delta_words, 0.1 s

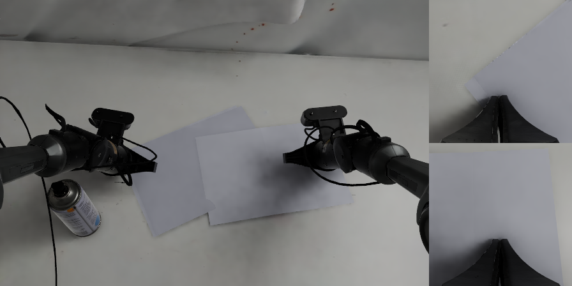R 215 712 418, -6 88 47, 99 1 11, 0. L -189 711 399, 8 92 39, 98 0 -21, 0. Camera 725, 0 85 53, 100 0 0

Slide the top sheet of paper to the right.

R right 43 down 10 near 22 tipnear 3 cw 4 tipright 1 L down 2 near 2 tipnear 1
